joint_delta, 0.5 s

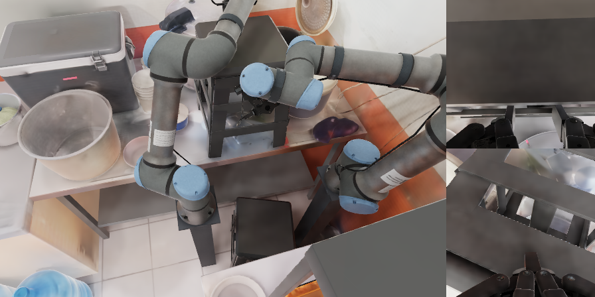R joints 155 -104 105 -100 -135 -134, 225 51 409, 70 -20 -69, -10 92 -37, 0. L joints 58 -57 46 -55 -104 -210, 549 43 330, -46 1 -89, 1 100 1, 40. Camera -468 275 1067, 56 -10 -82, -19 -98 -1

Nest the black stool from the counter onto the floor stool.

R498500501497500497500 L498492510497500498499
